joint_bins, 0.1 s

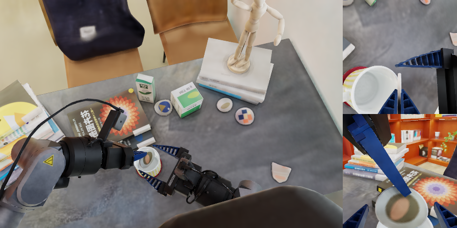R joints -4 -37 52 -100 140 16 68, 330 26 140, 67 73 -11, 74 -67 0, 76. L joints -30 45 -30 -103 -95 -64 -90, 346 43 162, 7 -71 -70, -55 -61 57, 3. Camera 141 15 902, 37 -10 -92, -26 -97 0

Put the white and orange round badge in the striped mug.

132 122 128 124 128 130 129 196 128 128 128 128 128 128 128 6
